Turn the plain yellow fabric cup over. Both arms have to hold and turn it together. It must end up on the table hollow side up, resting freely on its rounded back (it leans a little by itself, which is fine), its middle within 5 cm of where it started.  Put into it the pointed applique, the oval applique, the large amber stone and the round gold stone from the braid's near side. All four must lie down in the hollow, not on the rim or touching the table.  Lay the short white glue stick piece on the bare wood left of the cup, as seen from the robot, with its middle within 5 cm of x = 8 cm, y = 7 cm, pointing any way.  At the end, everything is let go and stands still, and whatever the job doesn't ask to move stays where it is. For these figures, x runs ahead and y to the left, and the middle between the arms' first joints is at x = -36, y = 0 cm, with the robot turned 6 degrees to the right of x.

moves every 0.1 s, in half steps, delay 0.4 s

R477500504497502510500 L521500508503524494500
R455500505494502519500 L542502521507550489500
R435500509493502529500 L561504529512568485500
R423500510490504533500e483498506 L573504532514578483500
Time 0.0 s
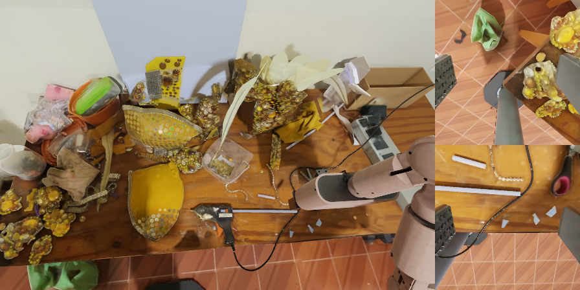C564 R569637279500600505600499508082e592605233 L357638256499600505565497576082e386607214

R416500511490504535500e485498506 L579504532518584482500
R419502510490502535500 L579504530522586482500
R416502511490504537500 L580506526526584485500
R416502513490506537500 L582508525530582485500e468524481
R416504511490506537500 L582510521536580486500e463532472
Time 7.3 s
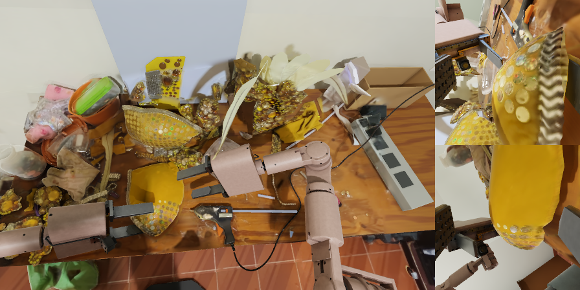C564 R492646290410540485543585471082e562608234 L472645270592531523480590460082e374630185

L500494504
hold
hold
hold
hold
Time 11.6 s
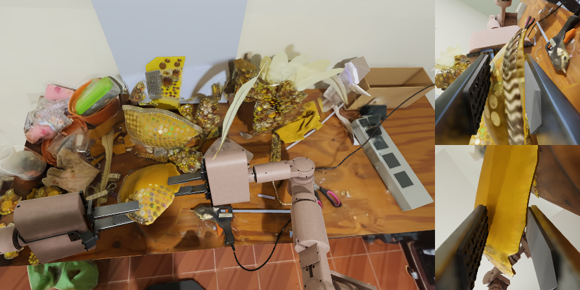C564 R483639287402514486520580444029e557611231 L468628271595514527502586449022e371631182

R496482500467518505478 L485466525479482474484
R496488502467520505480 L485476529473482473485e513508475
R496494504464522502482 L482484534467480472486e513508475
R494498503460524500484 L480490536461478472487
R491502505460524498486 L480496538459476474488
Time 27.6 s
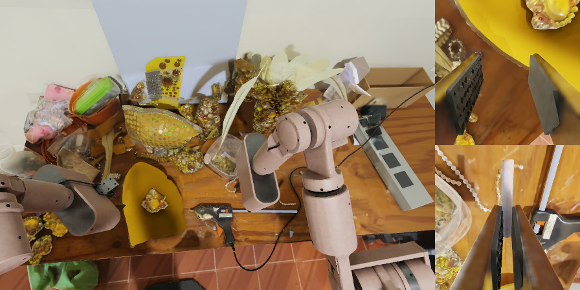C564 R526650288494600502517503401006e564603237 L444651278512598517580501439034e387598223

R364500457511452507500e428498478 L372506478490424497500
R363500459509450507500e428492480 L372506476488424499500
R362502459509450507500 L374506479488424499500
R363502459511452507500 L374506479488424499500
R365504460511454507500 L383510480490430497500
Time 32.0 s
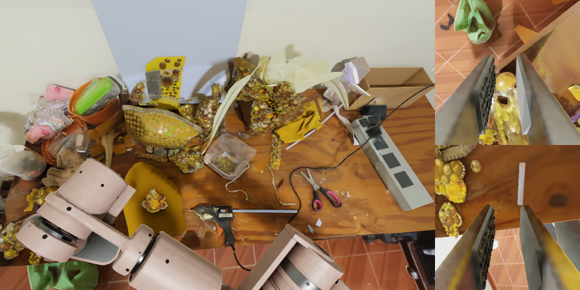C564 R437649258472596506593529479019e525588231 L369666266500600500554500584016e363616205

hold
hold
hold
R531490507 L531488509502508498500
R561480514 L562478519506518499500
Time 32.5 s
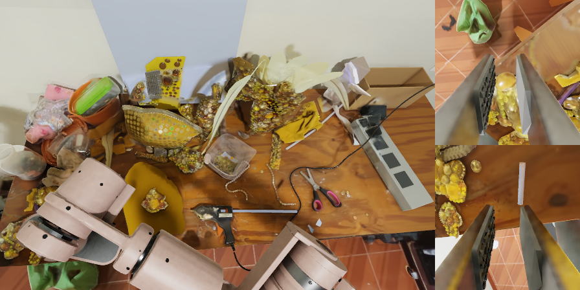C564 R437649258472596506593529479019e526587232 L369659267500600500554500584016e363613208

R594478524500500498500 L591468530508528497500
R612478526 L607464535511532495500
R627484532499498492500 L616464540511532495500
R635488532497498488500 L622468541511534495500
R641492533497498488500 L626478541511536495500
R643494535497496488500 L628488542511534495500
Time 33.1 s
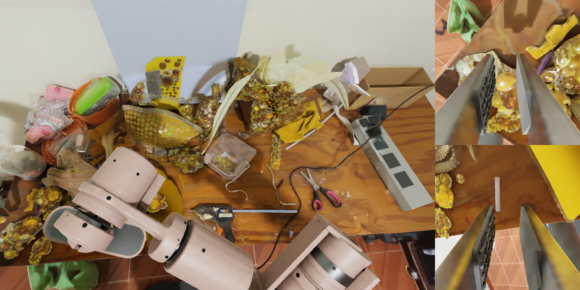C564 R451645261472596507594528480019e536589237 L382655271502600504565496576016e369611211

R643494535497496486500 L632494542511534495500
R643494533497498486500 L635496540511534495500e535462528
R643494533497498486500 L633498540511534495500e531456531
R643494533498498484500e582492503 L628498542513534495500
R641494533497498486500e576492500 L621506539510530497500
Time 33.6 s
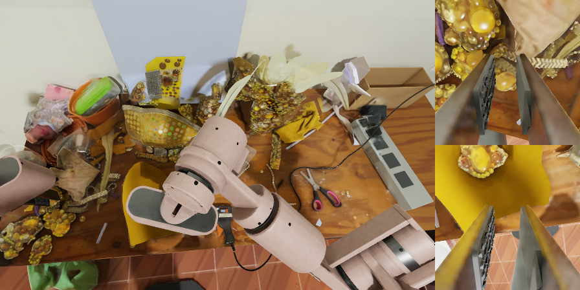C564 R485643268482598503597518482019e559590244 L413650281509599512584486552016e382605218

R636494530497498488500 L617512534508528497500e546448525
R620496527499500488500 L598526526506520497500e536454520
R602494523499500490500 L580538523506514499500
R557496512499500494500 L557544512502510500500
R520498504 L546540507502506500500
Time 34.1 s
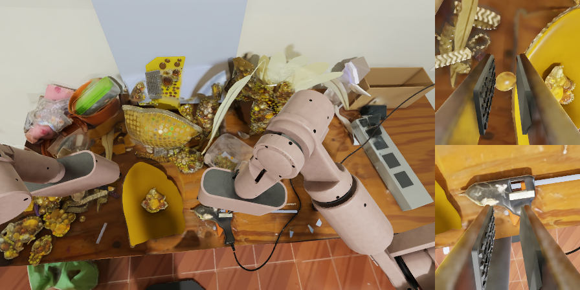C564 R521641276495600500599505486019e580587246 L446651292517597517595479524016e393595224

L526530505
L512524503
L504512502500500500514
L500502502500500500510
hold
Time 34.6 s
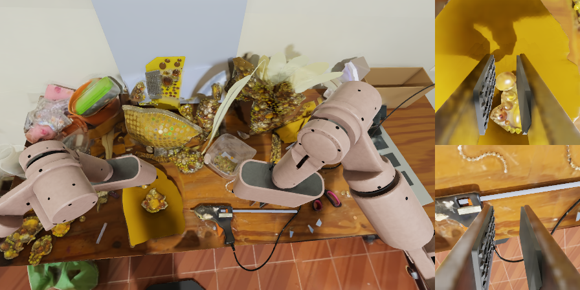C564 R537640280501600499599499486019e590585246 L463660296520596519596477513016e401587226

hold
hold
hold
L490480495
L479458492
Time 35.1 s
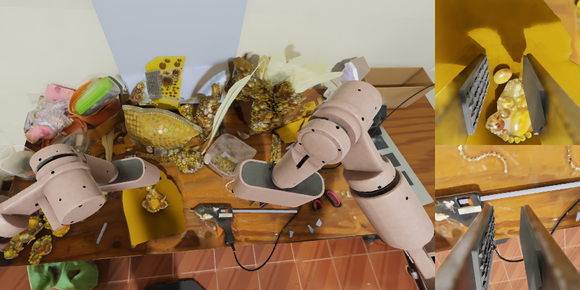C564 R537640280501600500599499486019e590584246 L463663296520596519596477513026e401586227

L462452482496492502500
L446452474494486503500
L426470458489472507500
L409488444485460508500
L396504433481454512500e447532490
L393510428479450512500e447532488
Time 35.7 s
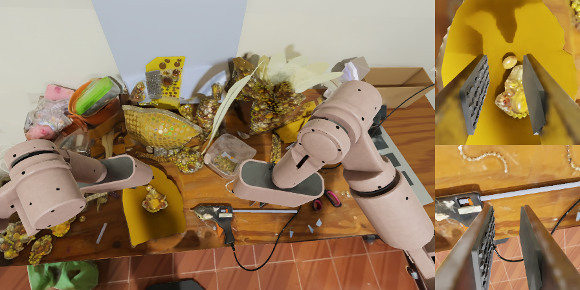C564 R537640280501600499599499486019e590584246 L459654293519597518596478517026e396587227

L400516433481456512500
L410522440483460510500
L438532459489472507500
L460542476494484503500
L479544488496492502500
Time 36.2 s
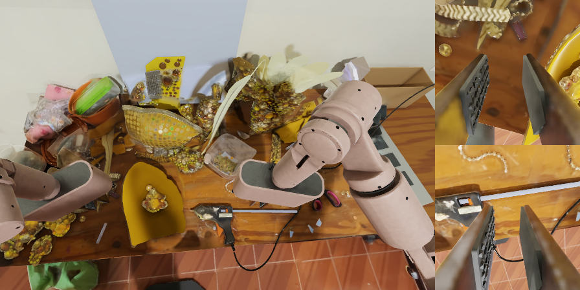C564 R537640280501600499599499486019e590584246 L435652278505600507583491555026e385594225

L488540495
L496522498
L498508498
hold
hold
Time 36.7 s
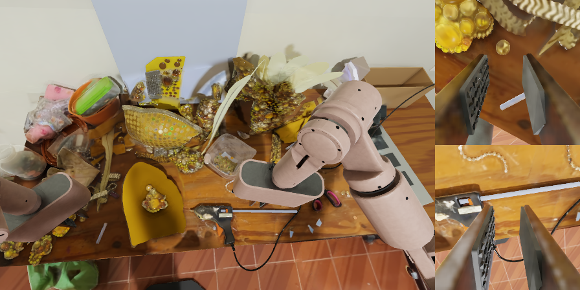C564 R537640280501600500599499486019e590584246 L424661270501600500572499570026e379601221

L496512504500502500500
L491524505500504500500
L494528503
L498528500
L500522498
L498514498
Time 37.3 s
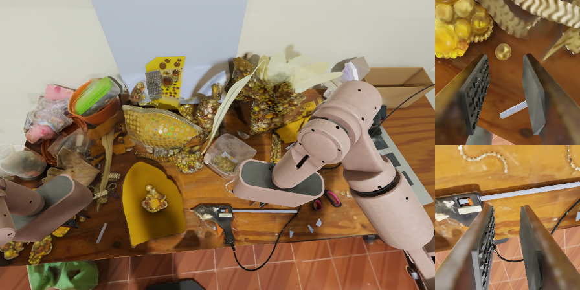C564 R537640280501600500599499486019e590584246 L423664270501600500572499569026e379602220

L498506500500500500483
L500502500500500500483
L500502500500500500492
hold
hold
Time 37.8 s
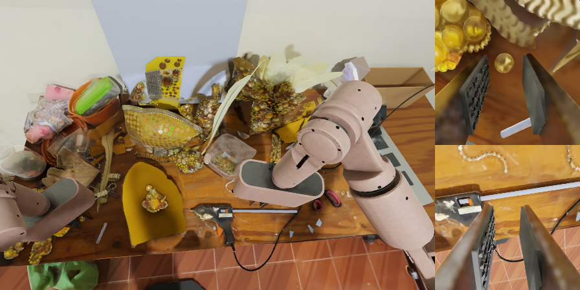C564 R537640280501600500599499486019e590584246 L423669270501600500572499569021e378604219

hold
L500486498500500500505
L502472498
L502452498
L502438500
L502458502
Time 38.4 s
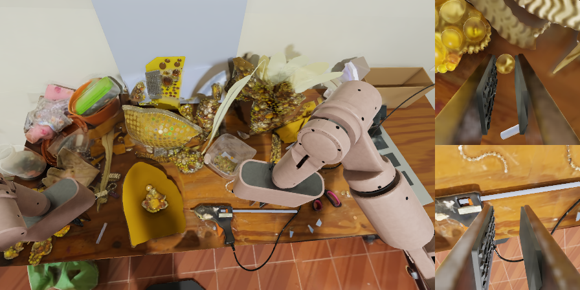C564 R537640280501600500599499486019e590584246 L423669270501600500572500569013e378604219

L502486502
hold
hold
L522480516506512497500
L545460533513522493500
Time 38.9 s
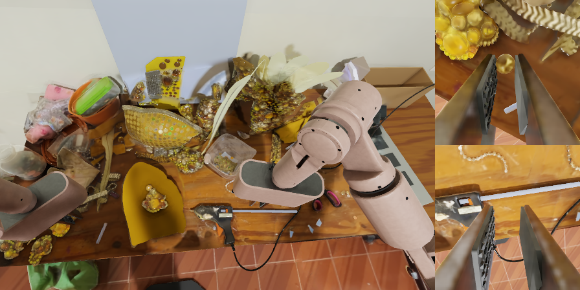C564 R537640280501600500599499486019e590584246 L422659270500600500573500569013e378600222

L569452552517532490500
L584454561522540486500
L597470569522542484500
L601488571522542486500
L601508557517532490500
L596520544513522491500
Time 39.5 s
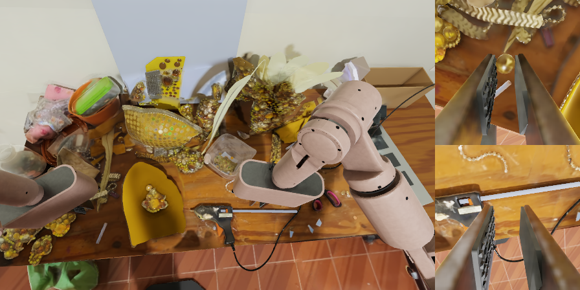C564 R537640280501600500599499486019e590584246 L432652278507599509584489554013e381596224

L587530529509514495500
L580536521504508496500
L565536511
L550532507
L530528505
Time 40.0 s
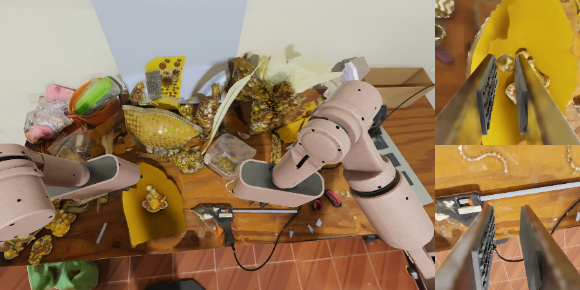C564 R537640280501600500599499486019e590584246 L457653292522596519593474525013e391590227

L516522504
L504510500502502500514
L500502500502502500510
hold
hold
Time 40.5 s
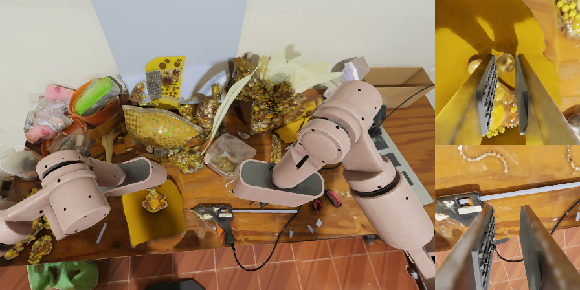C564 R537640280501600500599499486019e590584246 L469662295523595521594473521013e402585227

hold
hold
L490478497
L479458492
L460452482498502502500
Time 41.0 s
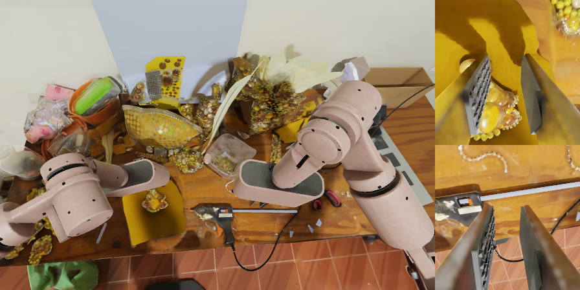C564 R537640280501600500599499486019e590584246 L471662295524595521594472520024e401585227

L444452474496502504500
L420468457495504508540e442534494
L405486444493506509540e435548483
L395504431491506511522
L389508428491506513505
L387508428491506513500
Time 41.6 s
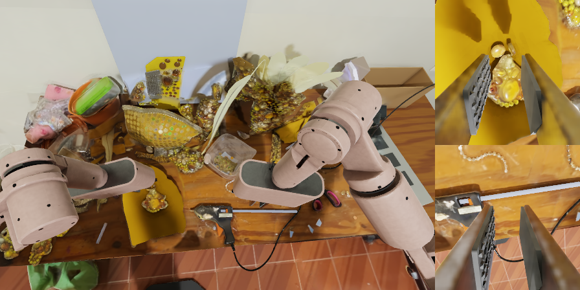C564 R537640280501600500599499486019e590584246 L462652290522596519595475519035e392587228

L387508426491506513500e437548465
L387508426491508513500e446550460
L391510424491508511500
L393512428491506511500
L396512433491506511500
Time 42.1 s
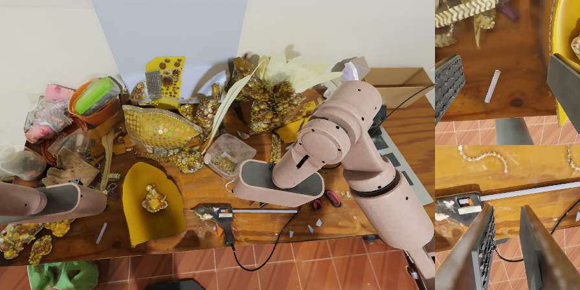C564 R537640280501600500599499486019e590584246 L435652272512599510598486514067e374597224

L419522447493504509500e460532462
L438532461495504508500e474534461
L466538476
L483536490
L494522497
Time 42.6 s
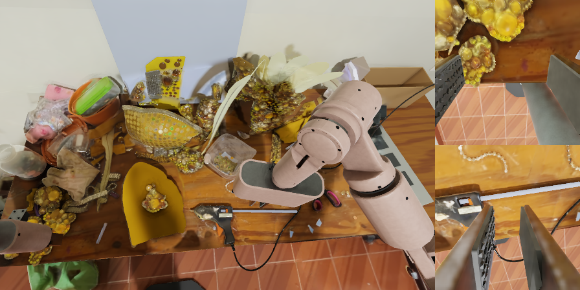C564 R537640280501600500599499486019e590584246 L408654255502600502600497509067e359605215

L498508500
hold
hold
hold
L498512500500494500492
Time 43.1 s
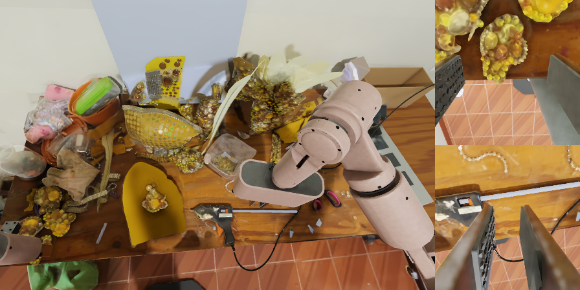C564 R537640280501600500599499486019e590584246 L402661250501600500600499508067e355611209

L496524502498488500492
L498530500498492500500
L500528500
L500524498
L498518498e507516487
L498514500e509514487
L502512500
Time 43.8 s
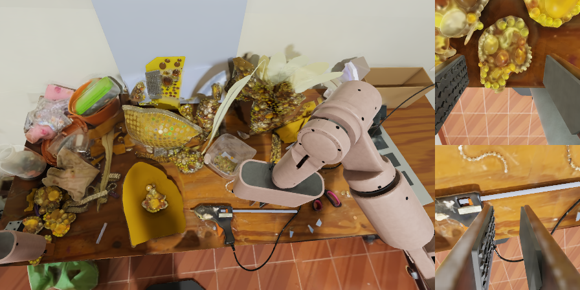C564 R537640280501600500599499486019e590584246 L402665251501600500599499512061e355612207

L502506500500498500480
L500502500500500500480
L502502498500500500491
L500500498500500500495
L500500500500500500495
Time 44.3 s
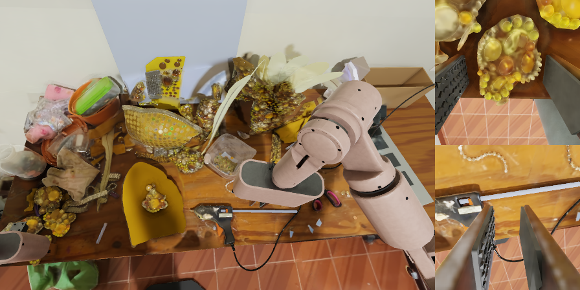C564 R537640280501600500599499486019e590584246 L400669251500600500599500513055e356614205

L500500500500500500495
L504486496500500500505
L505472494
L507452495
L504438496
L504458500
L502486502
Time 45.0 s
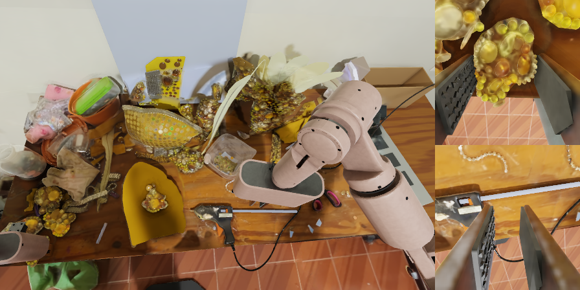C564 R537640280501600500599499486019e590584246 L401668250499600500599501513046e357614205

hold
Le507506495
Le507506495
hold
hold
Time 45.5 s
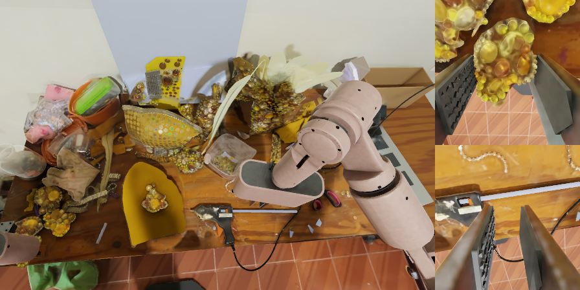C564 R537640280501600500599499486019e590584246 L402659250500600500599500513046e358612209

hold
L531484511504516498500
L562468521508532497500
L593456532513548495500
L611454538515556496500
L626464543515560494500e579474534
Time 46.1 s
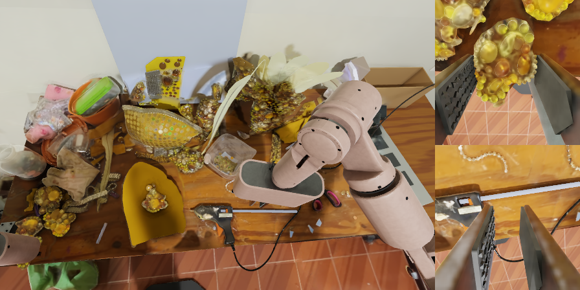C564 R537640280501600500599499486019e590584246 L403659250500600500599500511046e360612209

L632476546515562494500e586478527
L638490545515560494500
L638496545515558496500
L627510539513548495500
L617518534511538495500e578486500
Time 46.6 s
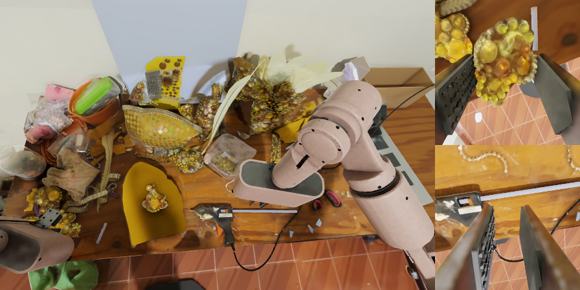C564 R537640280501600500599499486019e590584246 L428650258507599510593497464046e373605218

L600532525506524499500e580498488
L593542516502514498500
L571542512502510498500
L553538510502506498500
L532532505
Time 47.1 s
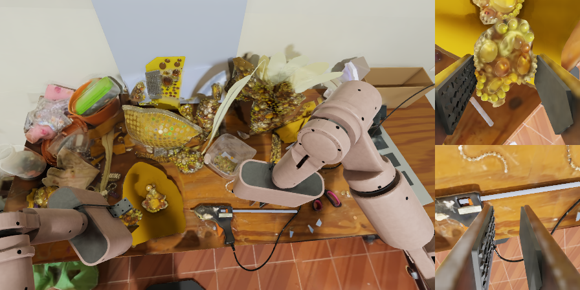C564 R537640280501600500599499486019e590584246 L460653269516597516568500427046e390599222

L518526502e524510484
L508514501500500500516e517510488
L504504496500500500516
L500500498500500500508
hold
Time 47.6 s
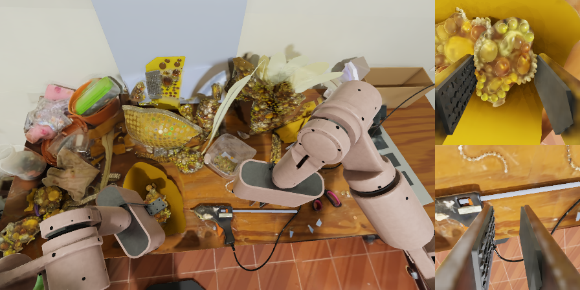C564 R537640280501600500599499486019e590584246 L473663272518597516564501423046e402598220

hold
hold
L490478497
L481456494
L467442492
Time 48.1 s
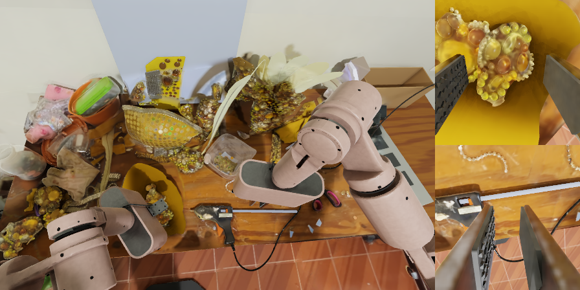C564 R537640280501600500599499486019e590584246 L474664272518597516564501423061e403599219

L451438491500500502500
L424448492498500504500
L404458494496500504500
L388468496495500506500
L382472496495500506500
L380476495495498506500
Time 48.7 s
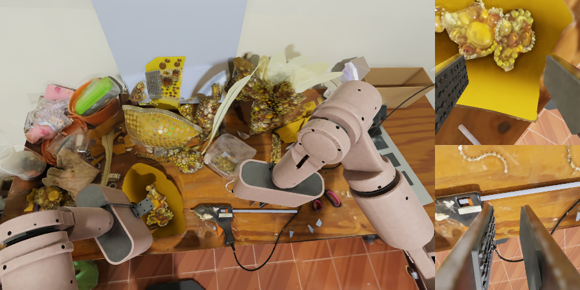C564 R537640280501600500599499486019e590584246 L466652269518597516563501423061e398599221

L382476496495498506500
L398480495
L412482497498500504500
L452490499
L484496500
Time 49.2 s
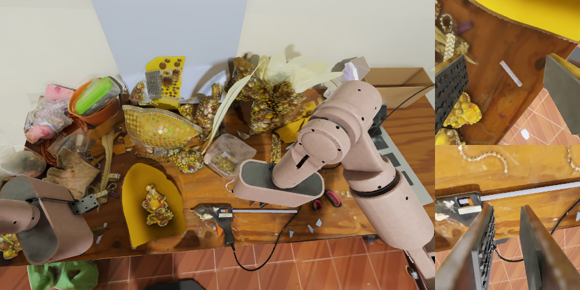C564 R537640280501600500599499486019e590584246 L438644268513598511563500423061e381599223

hold
hold
hold
hold
hold
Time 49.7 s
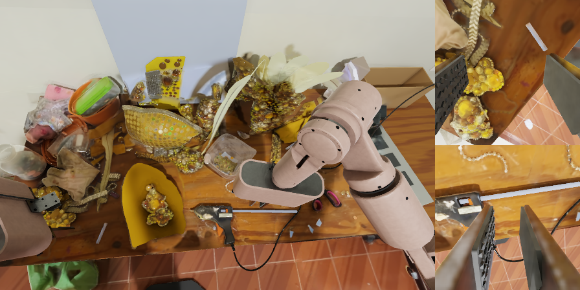C564 R537640280501600500599499486019e590584246 L424641267511599510564501423061e371599222

hold
hold
hold
hold
hold
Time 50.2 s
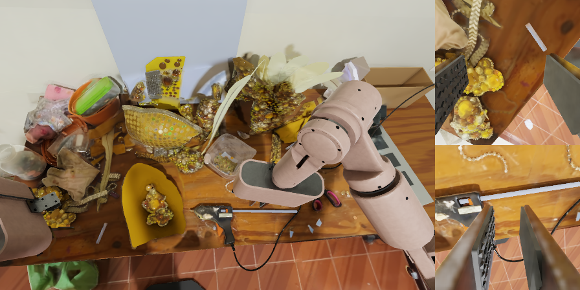C564 R537640280501600500599499486019e590584246 L424641267511599510564501423061e371599222

hold
hold
hold
hold
hold
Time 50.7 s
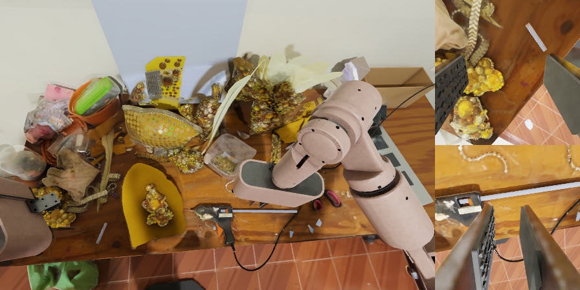C564 R537640280501600500599499486019e590584246 L424641267511599510564501423061e371599222

done
